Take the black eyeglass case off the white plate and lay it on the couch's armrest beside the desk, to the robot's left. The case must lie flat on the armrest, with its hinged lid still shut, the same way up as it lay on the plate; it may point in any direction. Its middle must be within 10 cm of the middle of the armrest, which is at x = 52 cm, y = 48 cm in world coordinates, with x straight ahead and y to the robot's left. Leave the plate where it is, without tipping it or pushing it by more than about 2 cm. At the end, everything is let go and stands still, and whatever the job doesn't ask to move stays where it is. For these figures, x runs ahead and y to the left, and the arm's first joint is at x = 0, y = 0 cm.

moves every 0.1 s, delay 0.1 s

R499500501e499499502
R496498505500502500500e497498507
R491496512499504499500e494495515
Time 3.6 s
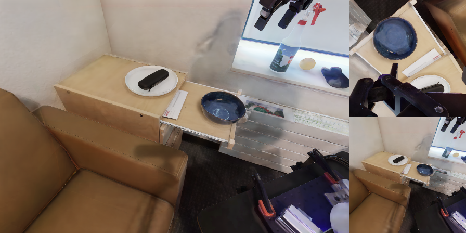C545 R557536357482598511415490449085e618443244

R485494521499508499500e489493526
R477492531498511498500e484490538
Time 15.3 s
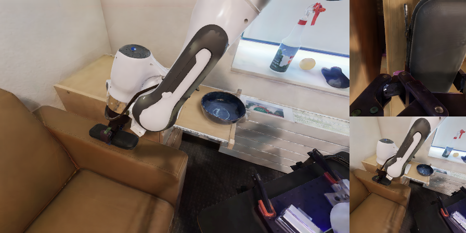C545 R449628343466594499467487406055e556495324

R491502508503500502490
R492503506
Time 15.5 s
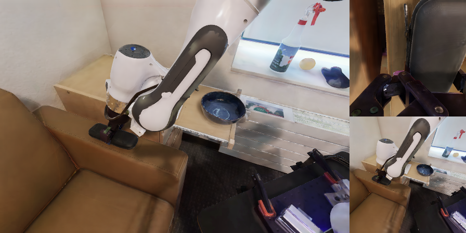C545 R449628343465594499468487406055e556496323

R494503503
R497502501
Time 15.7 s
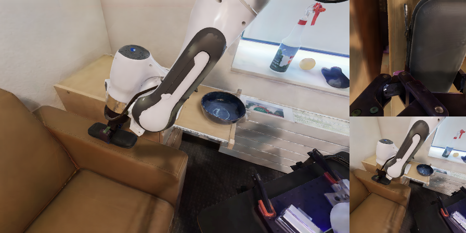C545 R448628344464593500469488406055e555496323

hold
hold
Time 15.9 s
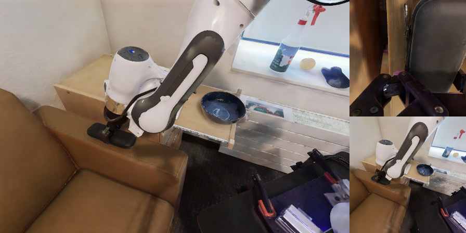C545 R447629344464593501468489406055e555497323

R501498501
R501498500
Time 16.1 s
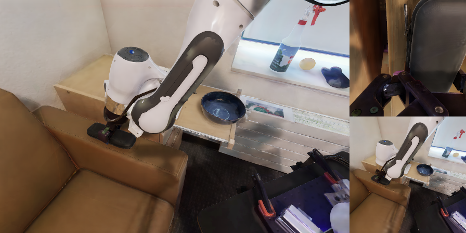C545 R447629344464593501468489406055e555497323

R502499500
R502499499
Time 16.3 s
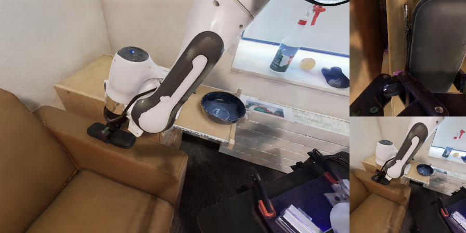C545 R447629345464593501467489406055e555497323

R502499499
R502499499
R502499499
R502499499
R502499499
R502499499
R502499499
R502499499
R502499499
R502499499
R502499500
R501498500
R501498500
R501501500
R500504500
R500506500
R500508500
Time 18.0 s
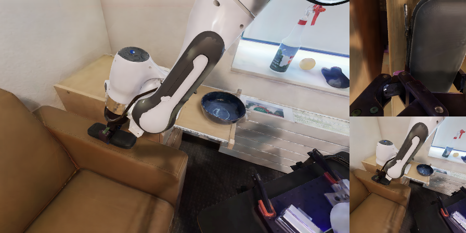C545 R447629344464593501467489406055e555497323

R499511500
R498511501
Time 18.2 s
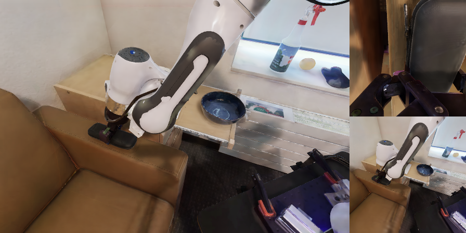C545 R448629344464593501468489406055e555497323

R497513500
R496515500
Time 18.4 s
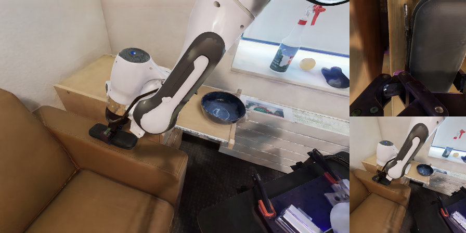C545 R448630344465594501468489406055e555497323

R495515500
R494516500
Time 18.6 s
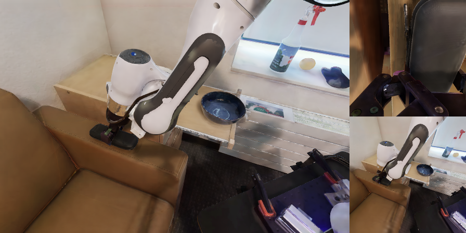C545 R449631344465594501468489406055e555498323

R494518500
R494519500
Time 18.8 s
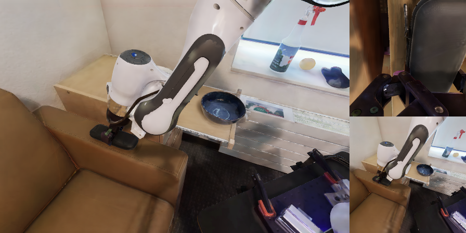C545 R449631344465594501468489406055e555498323

R494521500
R500500500
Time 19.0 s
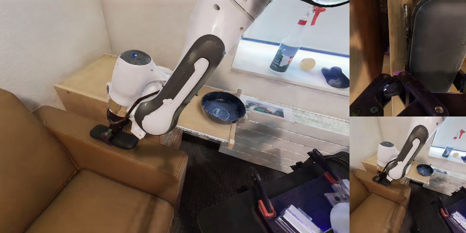C545 R449631344465594501467489406055e555498323

hold
hold
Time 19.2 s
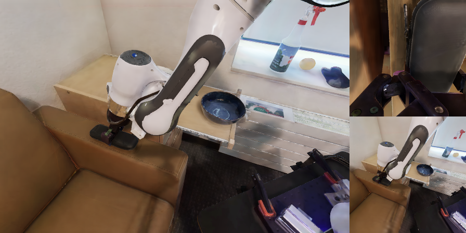C545 R449631344465594501467489406055e555498323

hold
hold
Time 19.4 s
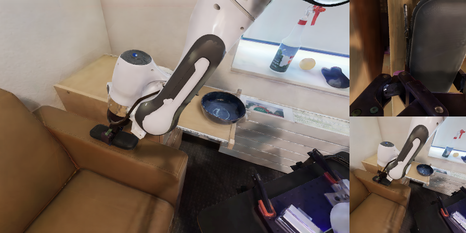C545 R449631344464593501468489406055e555498323

R500501500500500500531
R500501500500500499531
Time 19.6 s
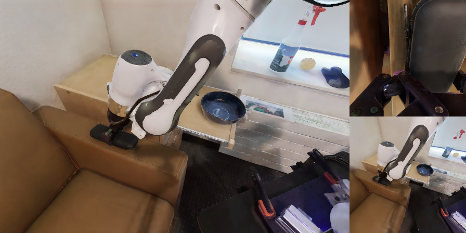C545 R449631344464593501468489406055e555498323

R500501500500500499531
R500500500500500499523
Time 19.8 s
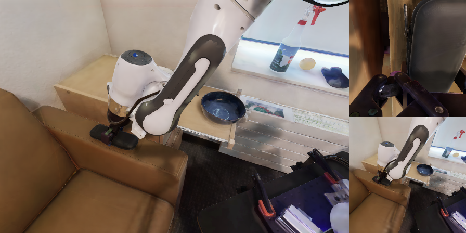C545 R449631344464593501468489406067e555498323

R504490500500500499515
R507480500500500499507
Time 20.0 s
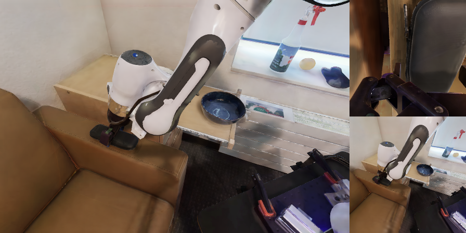C545 R449631344464593501468489406082e555497323

R514463499
R521449498
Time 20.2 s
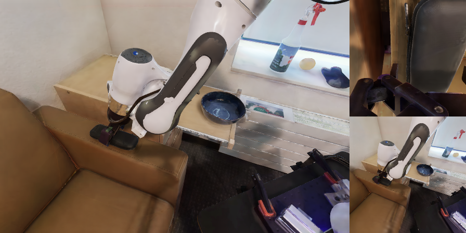C545 R449627345464593501468489406086e556495323

R527440497
R531437496
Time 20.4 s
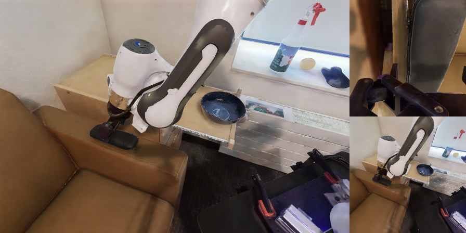C545 R450622345462593501467488406086e559491323

R531445495500500497500
R529454494500499496500
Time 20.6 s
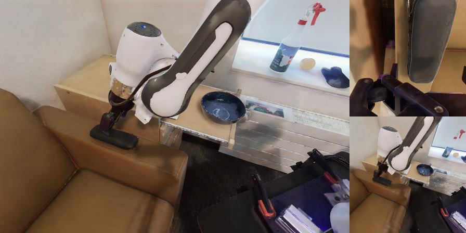C545 R453612346462592502467488406086e564483323

R522472493499499496500
R515485493499499496500
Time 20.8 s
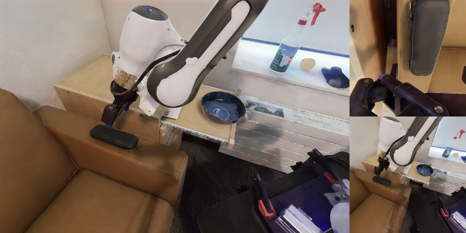C545 R456606346462592503467489406086e568478322

R508494494499499497500
R504498495498499498500
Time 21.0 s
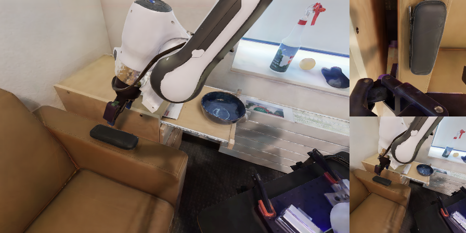C545 R458603345463593503467489406086e569475321

R502499497
R501498498
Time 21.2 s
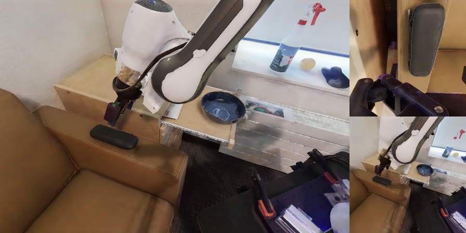C545 R459604344463593502466489407086e570475321

R500498499
hold
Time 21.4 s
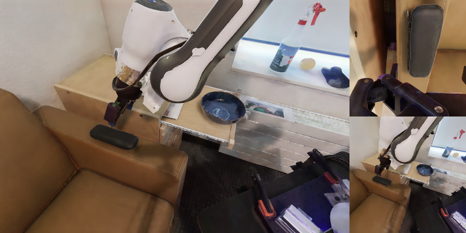C545 R459603344464593501467488407086e570474321

hold
R500499502
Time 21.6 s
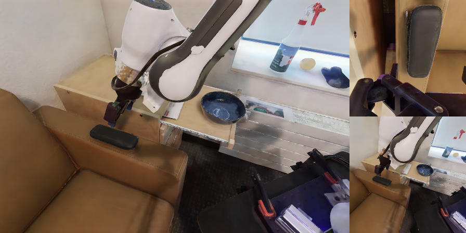C545 R459603344464593501467488406086e570474321

R500499502
hold
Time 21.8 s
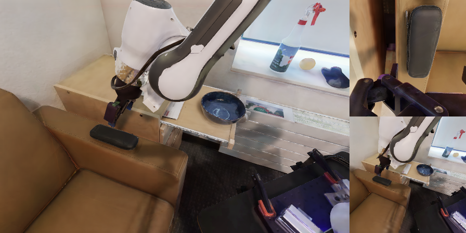C545 R459603344464593501467488406086e570474321

hold
hold
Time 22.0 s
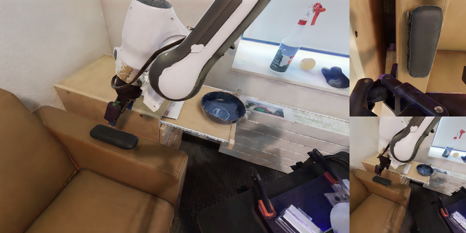C545 R460603344464593501467488406086e570474321

hold
hold
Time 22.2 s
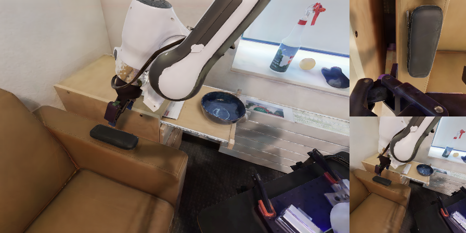C545 R460603344464593501467488406086e570474321

hold
hold
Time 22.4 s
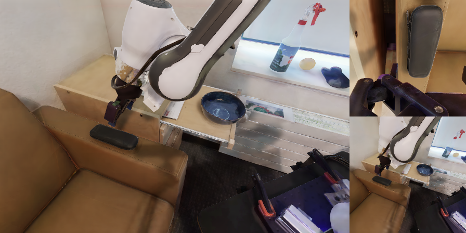C545 R460603344464593501467488406086e570474321

hold
hold
